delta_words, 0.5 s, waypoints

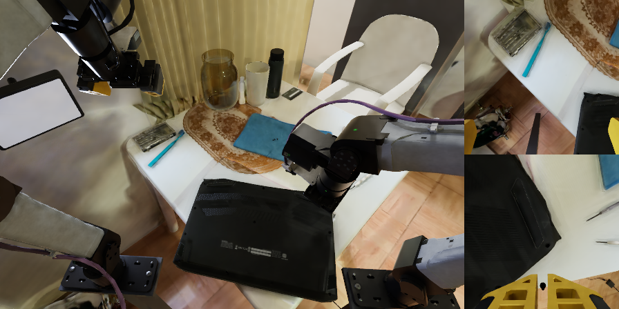R 202 490 316, 16 93 33, 66 -35 67, 3. L -221 278 442, 1 89 45, 100 2 -4, 93. Camera 592, -2 74 67, 100 3 0

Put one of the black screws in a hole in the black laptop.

R right 1 down 10 near 161 tipaway 17 ccw 6 tipleft 19 close 2 L right 0
